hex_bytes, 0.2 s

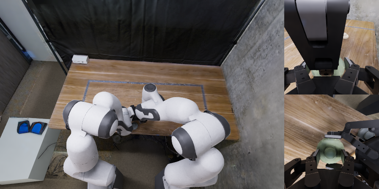R 65 1102 514, 0 100 0, -92 0 -39, 45. L 64 1125 512, 84 41 36, 39 0 -92, 65. Camera 1215, 2 86 52, 100 -2 0

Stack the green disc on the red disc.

8087D37568008008007A181281E7FC7F1809804B55
